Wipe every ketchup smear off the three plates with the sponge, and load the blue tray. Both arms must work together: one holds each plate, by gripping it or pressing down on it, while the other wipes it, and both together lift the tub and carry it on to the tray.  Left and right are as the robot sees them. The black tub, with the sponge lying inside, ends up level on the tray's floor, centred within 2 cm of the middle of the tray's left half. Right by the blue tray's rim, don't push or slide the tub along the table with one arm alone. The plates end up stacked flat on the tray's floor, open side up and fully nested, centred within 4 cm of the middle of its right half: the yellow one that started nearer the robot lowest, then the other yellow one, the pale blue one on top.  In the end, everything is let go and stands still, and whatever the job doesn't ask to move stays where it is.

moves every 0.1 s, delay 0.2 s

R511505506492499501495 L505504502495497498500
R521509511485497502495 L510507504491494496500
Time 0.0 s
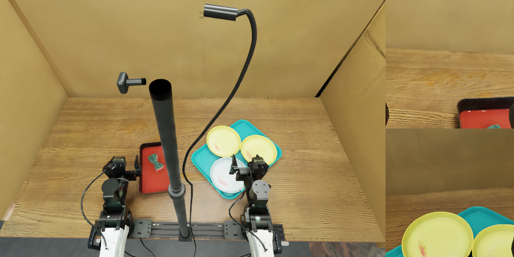C555 R554700356495505600599511505094 L429704357496509599600499504094

R525508515480494503492 L510507505488490495495
R516496516483488504494 L503495505491484494495
R512492517485485504491 L499487506494481493495
R514493518486485503494 L499487507494480492500
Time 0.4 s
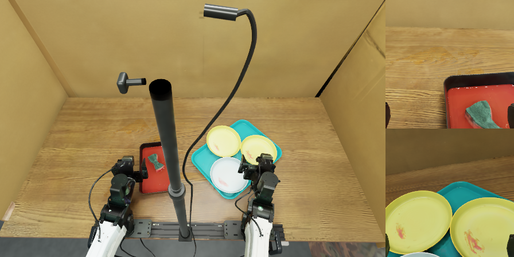C555 R567708359500530595598517495084 L436713358497529596600499503090

R517496518485486502491 L500488507495481492500
R519495519485486501494 L502490508494481491500
R523494521486487500491 L505492508494482491494
R527494522487488499494 L508492509494483490494
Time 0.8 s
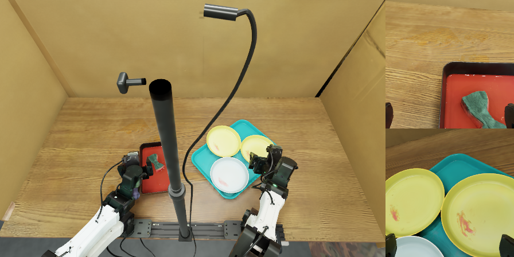C555 R574713363487554583596527497073 L439715359486543589599498517087

R529495523488490499491 L510491510495484489495
R531497523487490499494 L512491511496484489500
R532499522486491499491 L514493512496485489500
R535501523485492498494 L516494512496485489500
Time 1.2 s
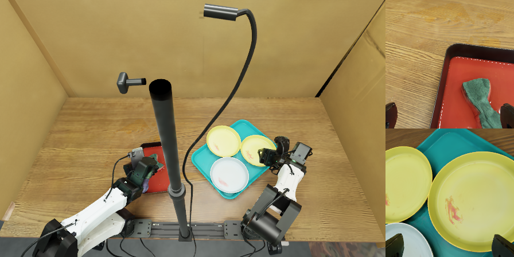C555 R583716368476571566594533498062 L442718359476559577596500530080

R537503522485492498492 L517495513495485489494
R539505522484493498494 L518496513494486489494
R540507521483493498491 L519499513494487488495
R540509521483493498494 L521502512493488488500
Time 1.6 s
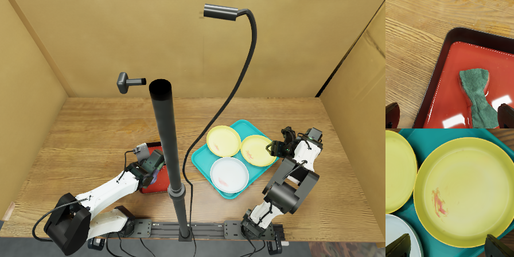C555 R594718374466583544592539496050 L447721361468570563590501544074

R540510521483494498491 L522506511492488488500
R541512520482494498494 L522508511492488488500
R535519518482494498491 L520513510492488488495
R529526517484494498494 L518515509492489489495
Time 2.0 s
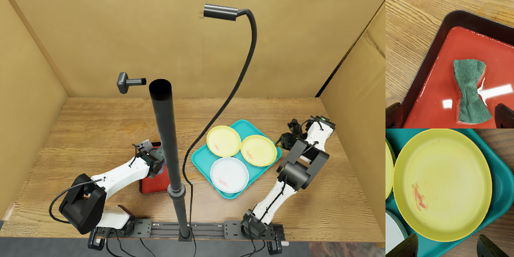C555 R605722379461590521591542492039 L452725363467580550585502553071

R519524511488495498500 L514512507494491491500
R509522507493497497500 L509510507496493493500
R500518505497497498500 L506508507498494495500
R496515505499498499500 L504508507499495496500
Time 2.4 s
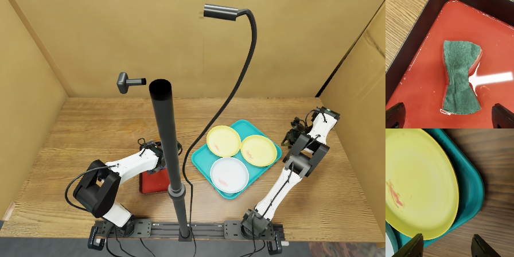C555 R611729381460591507591541489034 L455730363468586541581502558068

R494517504 L504506507500496496500
R493519500497499501500 L504504508501497496500
R493517499496499501500 L504504508501497497500
R493516500497499501500 L503504507500497497500
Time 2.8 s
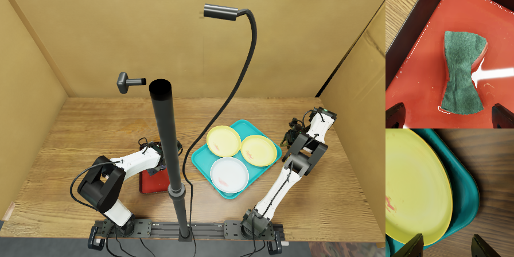C555 R610732382461592506592539491034 L455733362469588537580503561068

R493518500497500501500 L502505507500497497500
R492519499496500502500 L502504508501497497500
R494515499496500502500 L503503507501498498500
R495512500497500502500 L502501506501498498500
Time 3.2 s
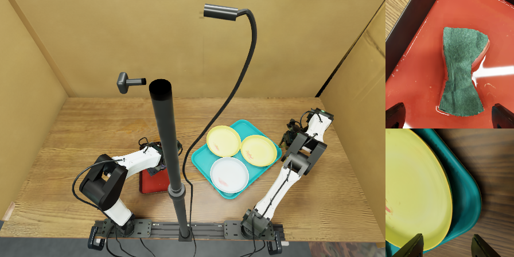C555 R609734382461592505592539491034 L455735363469588535579503561068

R496511500497501501500 L502499506502498498500
R496509500 L502499507502498498500
R496509500 L502499507502498498500
R496509500 L502499506502498499500
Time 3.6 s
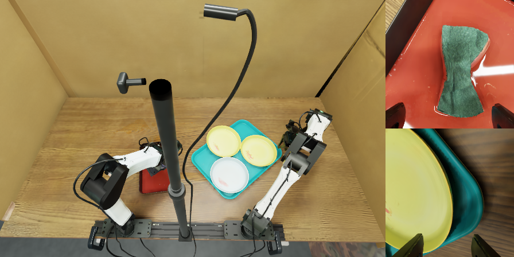C555 R609735382461592504592539491034 L456736363469589534579503561068

R497508500 L502499505
R498507499 L502498505
R499504499 L502497505
L501497504
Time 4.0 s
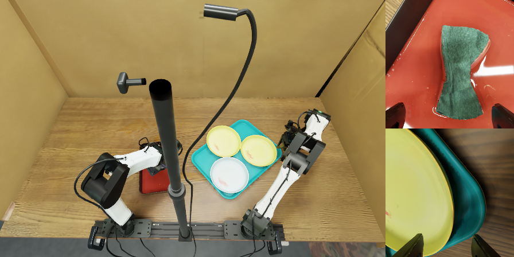C555 R608737382460592503591540490034 L456736363469589534578503563068

L500498502
hold
hold
hold
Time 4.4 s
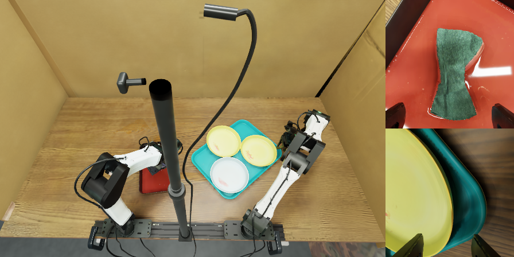C555 R608737382460592503591540489034 L456736364470589535578501563068

hold
R499502500 L498502501
R498505501 L497505502
R497506500 L497507502
R496506501 L496508500
R496506500 L495509499
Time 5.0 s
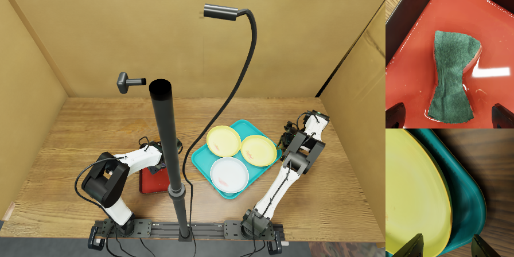C555 R608739383461592503591539490034 L456736365470588536577500564068

R497505501 L494510497
R497505500500500501495 L493512496497502502500
R497505501501500500495 L493513494497503502500
R497505501 L492514492496503502500
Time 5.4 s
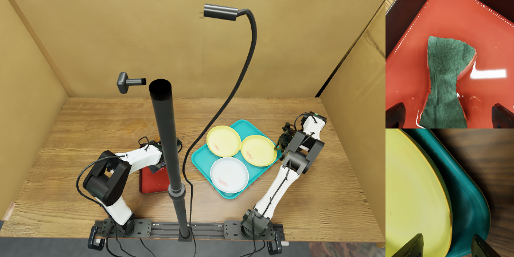C555 R607741383460592503591540490032 L456737368471588538576497565068

R496505500500500501493 L492516490495503503495
R496504501500500501493 L493517490495502503495
R497504501 L494517489495502502500
R496506501500500501493 L494517489496502502500
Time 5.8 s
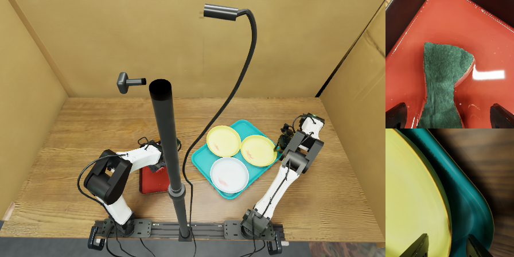C555 R606743383461592503591539490024 L456739369471588538577497564064

R496507501500501501493 L494517489496502502500
R496507501 L494517488495502502500
R497506500 L494517488495502503494
R498505500 L494517488496502502494
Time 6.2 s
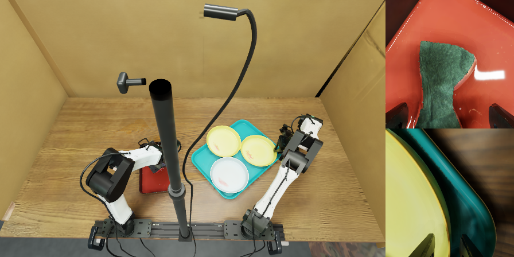C555 R605746383461592503591539490017 L455742369471588538577497564062

R498505500 L494516488496502502500
R498506500 L494513487495502503500
R498507500 L495510488495502502500
R498507500 L495509488496502502500
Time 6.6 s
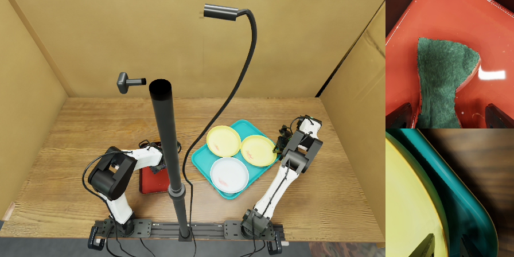C555 R605747383461592503591539490017 L455744369471588538577497564058

R498507500 L495508489496502502500
R498507500 L495508489496502502500
R500500500500500500500 L500500500500500500500
L500500500500500500500
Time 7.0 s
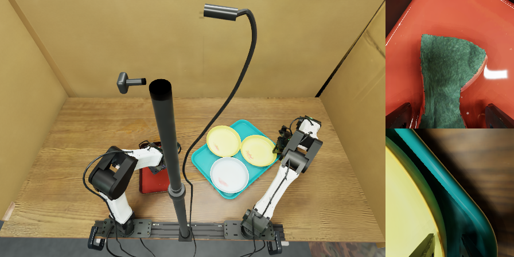C555 R605748383461592503591539490017 L455745368470588537577499564058

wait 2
R499499500500500501495 L500502501499501500500
R498498500500500501495 L500506500
R498498500 L500505500499501501493
R499499501 L501504499499501500493
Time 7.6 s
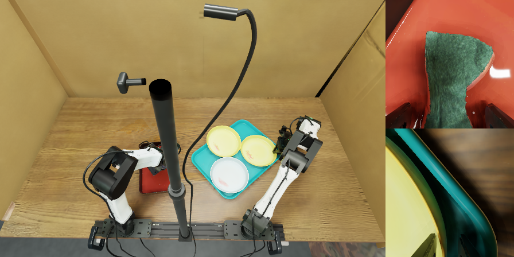C555 R605748383461592503591539490013 L454746368470588536577500564058

R499499501 L500502499
hold
hold
hold
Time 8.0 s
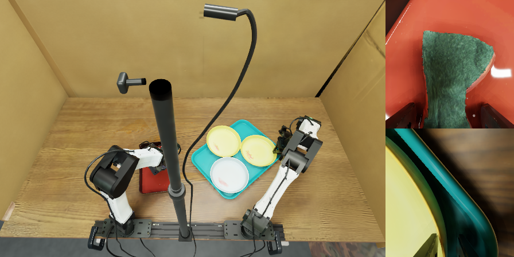C555 R605748383461592503591539490013 L454747368470588536578501563052

R499499501501500501488 L500501499499500500460
R499499501501500501488 L500501499499500500460
L500501499499500500467
L500501499499500500467
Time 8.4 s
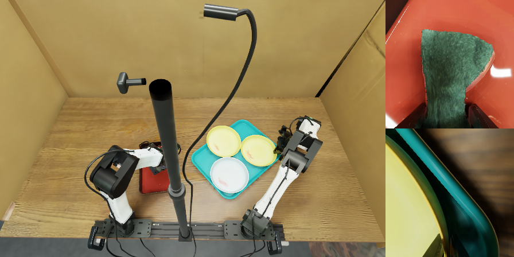C555 R605748383460592503591540490003 L454747368470588536578501563033

L501500500499500500467
R501494502 L500485500
R502489504 L501470500
R503487505 L503466504
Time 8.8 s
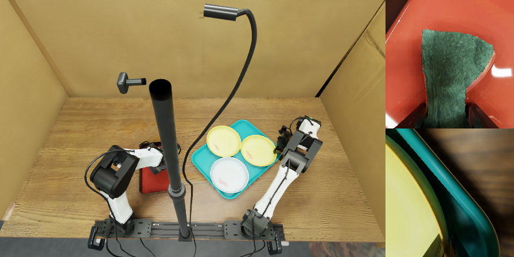C555 R605748383460592503591540489003 L453746366468589533578504563033

R504476507 L509452512507501496490
R504466507 L512442515508502496490
R504458507503500498498 L525441516508509496490
R505453509504500498498 L540447518509516496490
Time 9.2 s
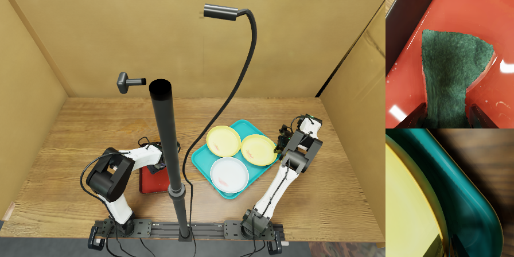C555 R604743382458591500590541488003 L453736365468590530578507562033

R494456502505500497498 L549462516507522497490
R485460497506500497498 L551472512506524498490
R483467495505500497498 L536479509505518499490
R478472492505500497498 L534483508504517499490
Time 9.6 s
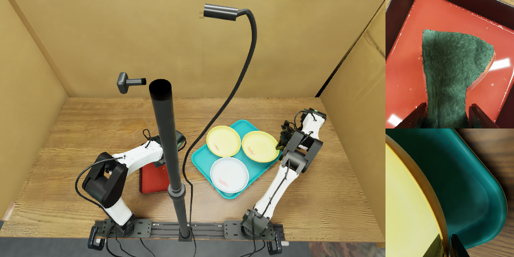C555 R602736381458591499590542488003 L465728368476589539588503547033

R472479487505501498498 L538484510504518499490
R473482486503501499498 L538484511504517498490
R470482485504502499498 L541485510504519498490
R468483486505502498498 L543485510504520499490
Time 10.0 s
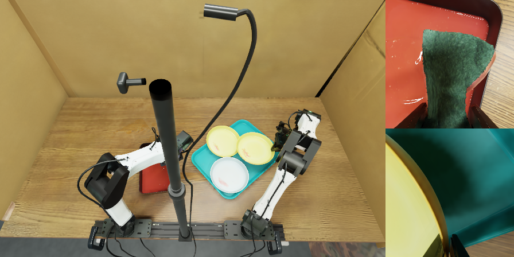C555 R593733376459591499591541490003 L475726368484589543596503529033

R471482486504502499498 L540485510504518499490
R469482486504502499498 L541485510503519498490
R469485485505503499498 L543484510504520498490
R472486486504503500498 L540484509504518498490
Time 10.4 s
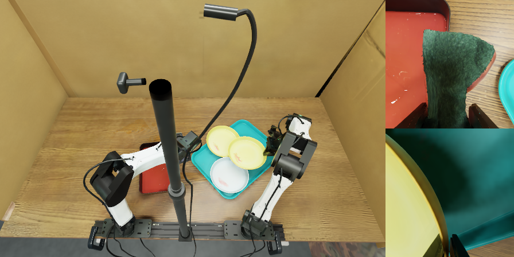C555 R584733372460592499591540491003 L484725369490589545599504514033

R483485494504502500498 L544484508504520498490
R493486501504502500498 L548484508503522498490
R498487503504502500498 L541485508503518498490
R498487503504502499498 L543484507503520498490
